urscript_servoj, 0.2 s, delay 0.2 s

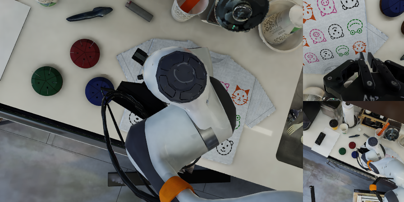R joints 22 14 -2 -133 -14 153 64, 525 179 280, 14 -6 -99, 54 84 2, 17. Camera 439 300 1010, 1 -15 -99, 1 -99 15
servoj([0.3779, 0.2441, -0.0319, -2.3128, -0.2434, 2.6747, 1.1200])
rq_move(207)

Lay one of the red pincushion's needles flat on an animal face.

servoj([0.5192, 0.4101, -0.0529, -2.0659, -0.3123, 2.5463, 1.3884])
rq_move(206)
